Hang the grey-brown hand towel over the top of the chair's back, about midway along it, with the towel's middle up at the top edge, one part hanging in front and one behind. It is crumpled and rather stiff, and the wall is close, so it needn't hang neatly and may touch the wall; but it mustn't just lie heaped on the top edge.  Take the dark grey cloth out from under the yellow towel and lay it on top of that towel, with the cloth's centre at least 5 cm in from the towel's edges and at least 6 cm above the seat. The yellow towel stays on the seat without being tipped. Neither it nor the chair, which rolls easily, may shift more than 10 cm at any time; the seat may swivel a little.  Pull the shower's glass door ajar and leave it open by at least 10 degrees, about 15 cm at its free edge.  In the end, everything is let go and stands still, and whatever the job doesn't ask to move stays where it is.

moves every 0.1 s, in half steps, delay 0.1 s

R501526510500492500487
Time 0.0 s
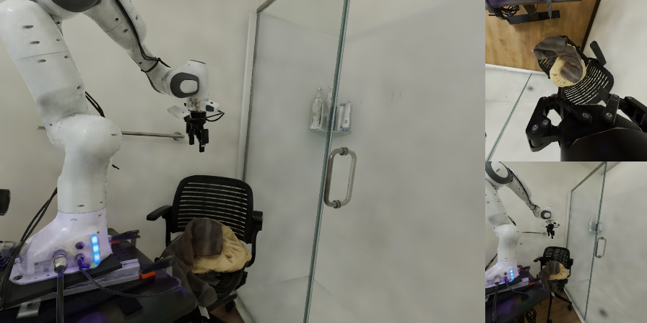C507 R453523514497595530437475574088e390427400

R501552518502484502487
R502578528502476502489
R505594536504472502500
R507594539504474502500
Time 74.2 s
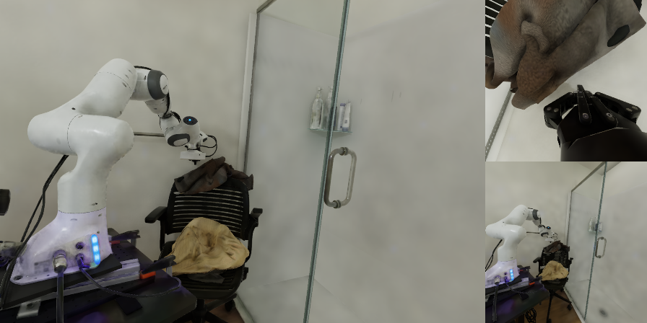C507 R431553622496571570400502493000e404463479

R498512498
R498506500
hold
hold
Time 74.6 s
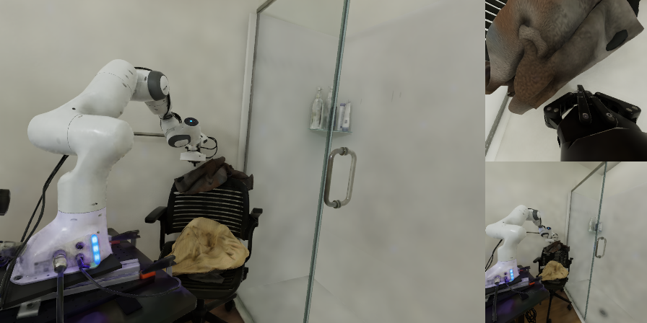C507 R431555622495572569400500492000e404464480

hold
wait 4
R498506498
R500512498
R502516496
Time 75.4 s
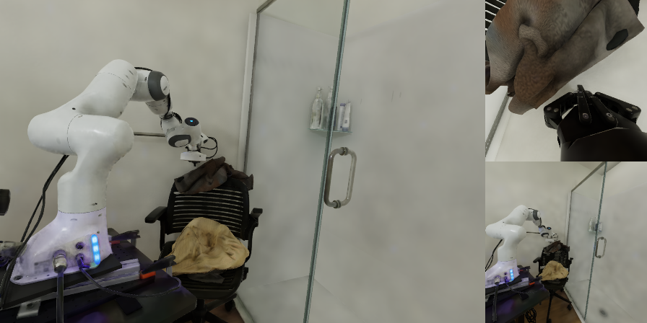C507 R431555622494572569400500492000e404464480

R504520496
R504522496
R504522496
R504520498
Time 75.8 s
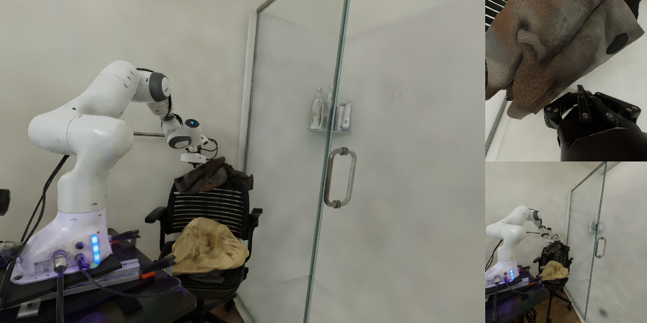C507 R431558621493573568400499491000e405465480

R506518498
R506516496
R506516494504502498500
R507516490
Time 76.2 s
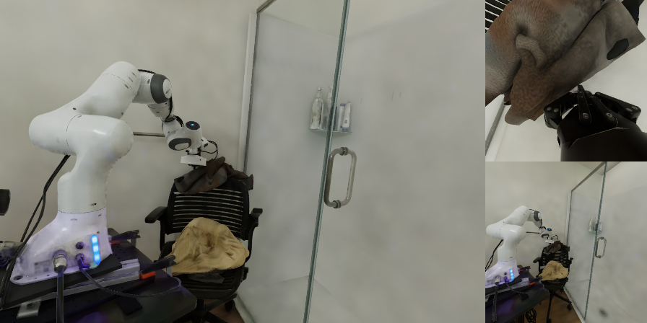C507 R431561621492573568400498491000e406466480

R509514489
R509514485504502496500
R507512480504502496500
R506514476
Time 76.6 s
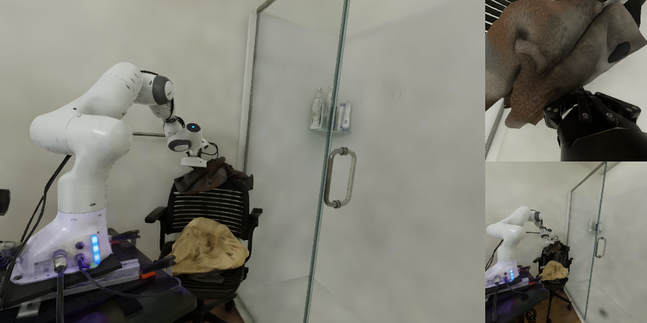C507 R431562620491572569401497490000e408466481

R506516472
R506518466498502494500
R507520462498502494500
R507522458498504496500
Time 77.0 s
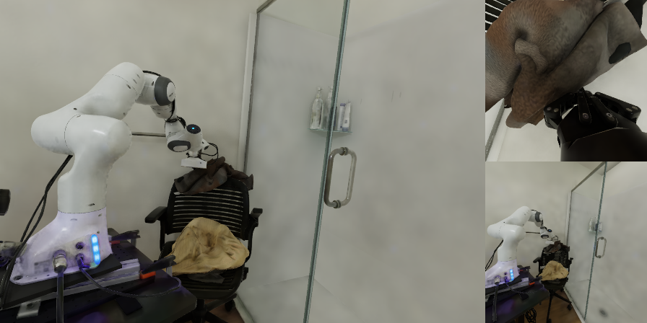C507 R431563620491571570401498490000e410466480

R507524456496504496500
R507526452496502496500
R508528450496502496500
R508528448496502496500
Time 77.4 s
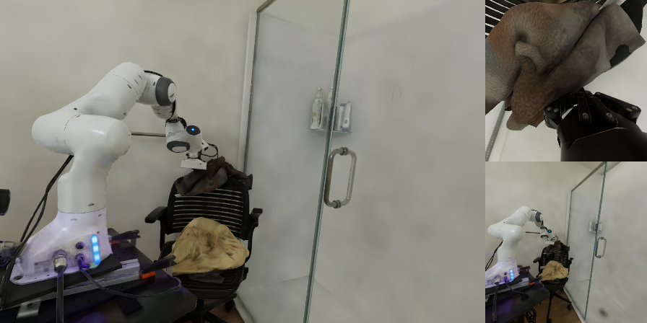C507 R432564619491570571401498490000e411466480

R506528448494502496500
R506532448494502496500
R506534446494502496500
R506538446494502496500
